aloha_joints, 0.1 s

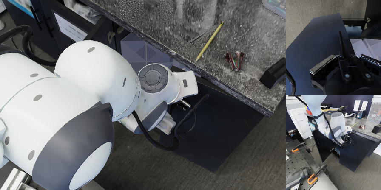R joints 1 62 0 -98 2 185 -5, 711 14 -153, 39 3 -92, -5 100 1, 12. Camera 292 -200 733, 36 30 -88, 64 -77 0
[0.009, 1.086, 0.008, -1.716, 0.037, 3.235, -0.093, 0.15]

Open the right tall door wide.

[-0.071, 1.017, 0.045, -1.869, -0.015, 3.285, -0.151, 0.00]
